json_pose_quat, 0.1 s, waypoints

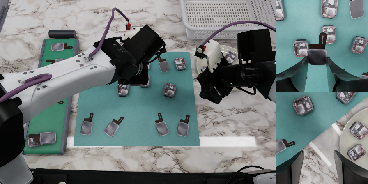R 293 -207 99, 35 47 -81, 80 -59 0, 59. L 324 14 92, 51 -7 -86, -2 -100 7, 34. Camera 7 3 704, 40 0 -92, 2 -100 1
{"right": {"position": [0.293, -0.207, 0.099], "rotation": [0.140, -0.849, -0.428, -0.276], "gripper": 0.059}, "left": {"position": [0.324, 0.014, 0.092], "rotation": [0.038, 0.963, -0.002, 0.266], "gripper": 0.034}}

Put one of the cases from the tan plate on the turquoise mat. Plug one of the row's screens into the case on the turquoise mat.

{"right": {"position": [0.285, -0.213, 0.110], "rotation": [0.163, -0.832, -0.444, -0.290], "gripper": 0.060}, "left": {"position": [0.318, -0.007, 0.072], "rotation": [0.016, 0.967, 0.010, 0.254], "gripper": 0.023}}
